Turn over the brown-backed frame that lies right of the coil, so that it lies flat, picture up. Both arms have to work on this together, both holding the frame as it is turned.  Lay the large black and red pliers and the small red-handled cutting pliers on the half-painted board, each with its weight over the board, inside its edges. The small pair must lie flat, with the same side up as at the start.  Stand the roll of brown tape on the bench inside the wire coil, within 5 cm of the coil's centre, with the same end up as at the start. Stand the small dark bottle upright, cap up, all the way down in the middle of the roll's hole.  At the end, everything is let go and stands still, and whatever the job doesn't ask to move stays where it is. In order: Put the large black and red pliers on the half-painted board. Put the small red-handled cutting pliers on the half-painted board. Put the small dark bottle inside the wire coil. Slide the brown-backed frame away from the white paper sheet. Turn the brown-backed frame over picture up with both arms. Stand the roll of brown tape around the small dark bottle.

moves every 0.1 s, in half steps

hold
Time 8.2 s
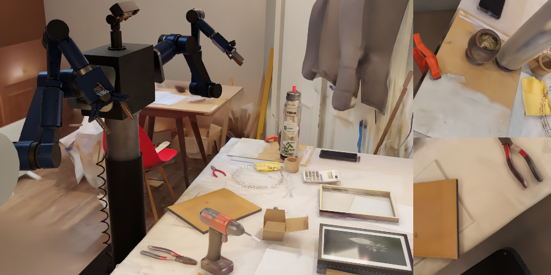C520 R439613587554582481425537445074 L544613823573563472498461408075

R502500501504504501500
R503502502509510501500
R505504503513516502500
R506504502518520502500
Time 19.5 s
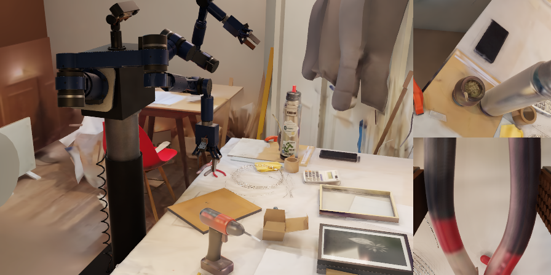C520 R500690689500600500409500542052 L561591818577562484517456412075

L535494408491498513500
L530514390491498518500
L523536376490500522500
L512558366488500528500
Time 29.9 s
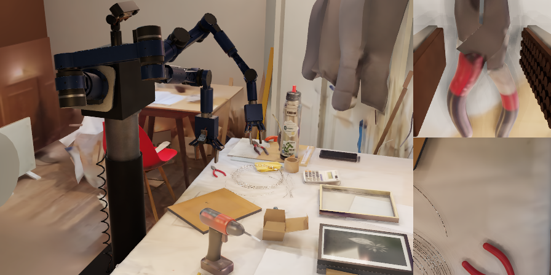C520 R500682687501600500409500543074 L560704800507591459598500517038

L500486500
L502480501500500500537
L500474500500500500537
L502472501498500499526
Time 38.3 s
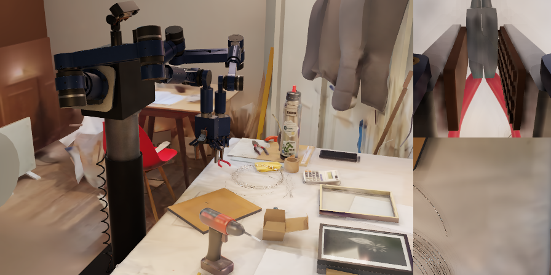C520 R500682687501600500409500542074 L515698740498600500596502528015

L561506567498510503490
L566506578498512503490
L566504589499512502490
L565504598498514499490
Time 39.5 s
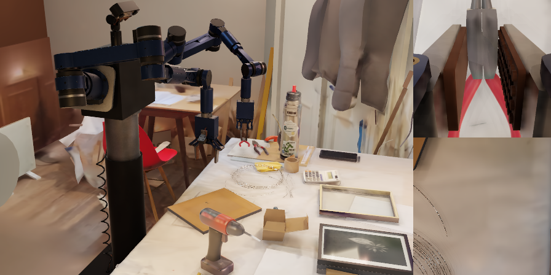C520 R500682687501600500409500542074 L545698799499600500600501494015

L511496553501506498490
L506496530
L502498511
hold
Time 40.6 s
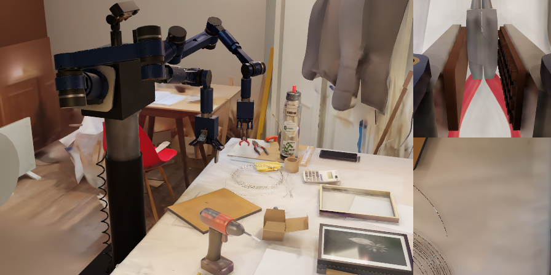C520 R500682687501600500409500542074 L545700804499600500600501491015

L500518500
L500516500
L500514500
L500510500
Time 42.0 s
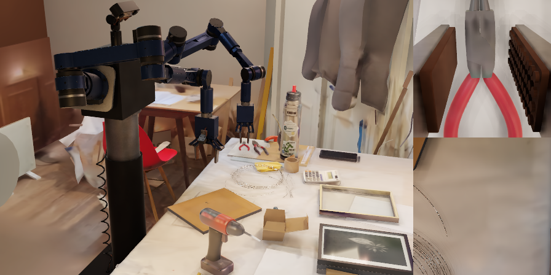C520 R500682687501600500409500542074 L546705805500600501600500492027

L500486500
L498478499500500500540
L500474500500500500540
L503472499500500500537
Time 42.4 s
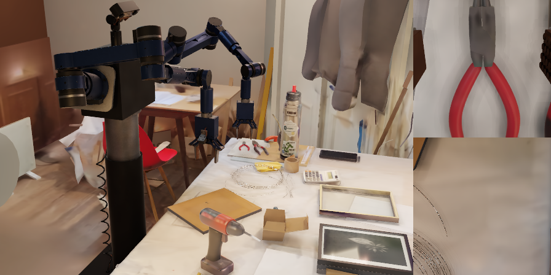C520 R500682687501600500409500542074 L546700805500600501600501492062

L503472499500500500519
L501472498498500499508
L500474500
L502484501
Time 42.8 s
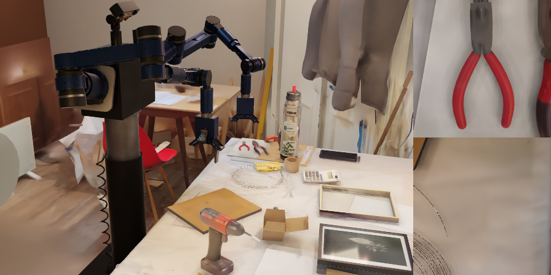C520 R500682687501600500409500542074 L546695805500600500600500492074

L503496499
L500500500
hold
R504500498499498497500
R516504491499492494500
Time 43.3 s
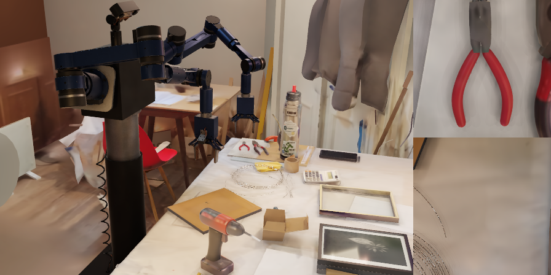C520 R500682686501600500409501541074 L546695805500600500600500492074

R530510479498484492500
R543514471495478489500
R556516463493472486500
R566518455491466482500
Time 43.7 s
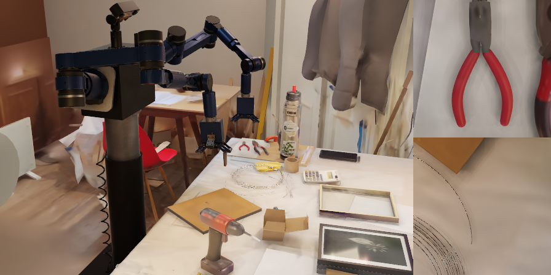C520 R510685680512599497403512521074 L546695805500600500600500492074

R571520447486462481500
R577520438483458482500
R578518434481454482500
R575516430477454480500
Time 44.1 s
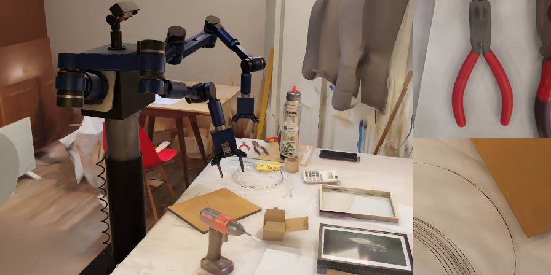C520 R528688666529595490405527485074 L546695805500600500600500492074

R575516427473452480500
R570512427468452483500
R565508428465452484500
R555506431466452487500
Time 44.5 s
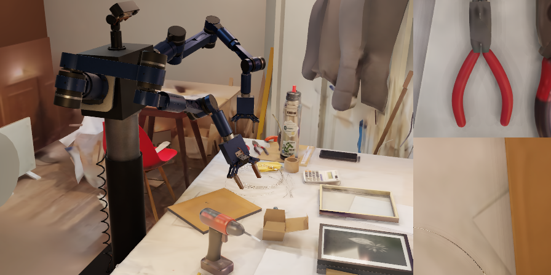C520 R543690651547587482423529443074 L546695805500600500600500492074

R551506431462456489500
R543502439463460490500
R534500448466464494500
R529500452467468495500
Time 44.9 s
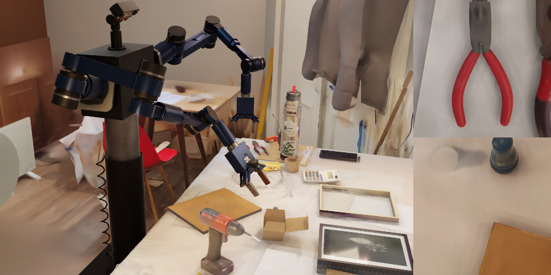C520 R552689639559577476447514416074 L546695805500600500600500492074

R524500461472472496500
R515500469476478496500
R511500476482484498500
R506500487491492499500
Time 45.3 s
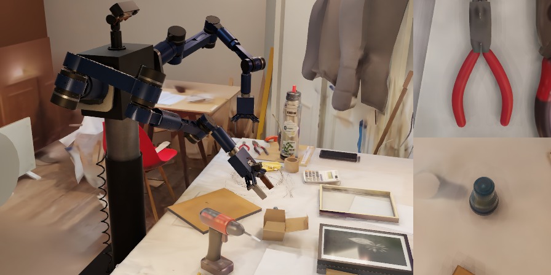C520 R556689633565571473460501408074 L546695805500600500600500492074

R503500495
hold
hold
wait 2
R507506497
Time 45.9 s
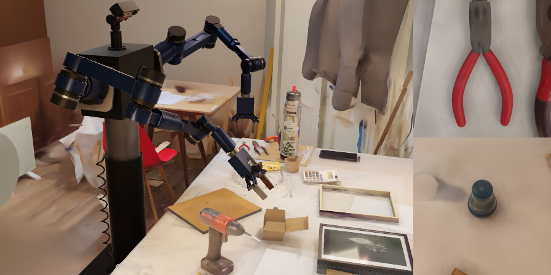C520 R557689632565571473461501408074 L546695805500600500600500492074

R513512494
R516514491498500499492
R514516493500500500492
R512520496500500500488
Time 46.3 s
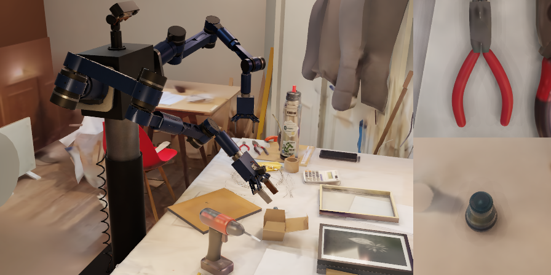C520 R560692631565571473461500408066 L546695805500600500600500492074

R512518496500500500493
R509522497500500500490
R508522496500500500493
R503524499500500500490
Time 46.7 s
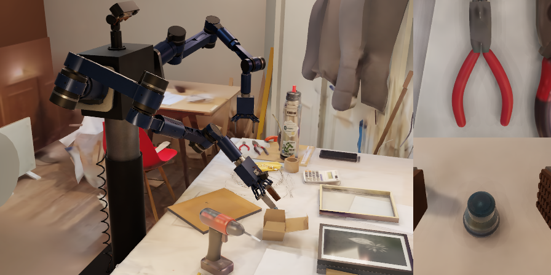C520 R562697630565571473461500408053 L546695805500600500600500492074

R500522500500500500494
R500524500
R500524500
R498522499
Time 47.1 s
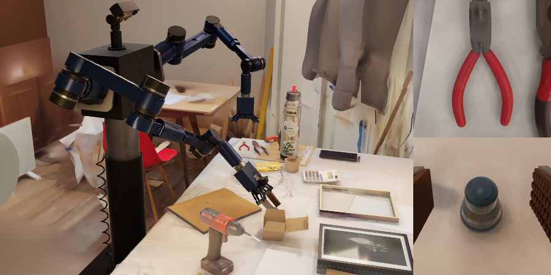C520 R562702630565571473461500408049 L546695805500600500600500492074

R499520502
R500516500
R500512500
R500506500500502500460
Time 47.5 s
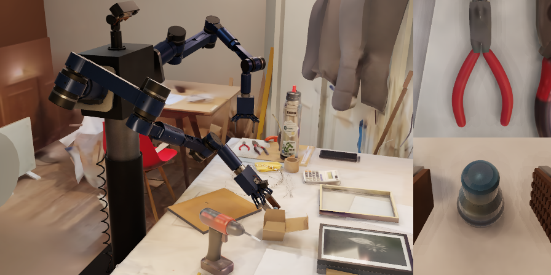C520 R562705630565571473461500408043 L546695805500600500600500492074

R499502502500502500460
R499500502500500500464
R500500500500500500479
R501500498500500500479
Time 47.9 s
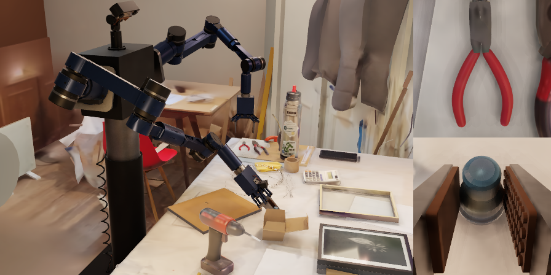C520 R562705630565571473461500408022 L546695805500600500600500492074

R500500500500500500479
R500496500
R500490500
R500482500
R501476498
R501474498
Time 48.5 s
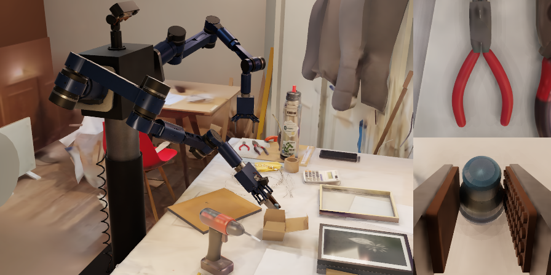C520 R562701630565571472461500408022 L546695805500600500600500492074

R500476500
R502476501
R503476499
R501474498
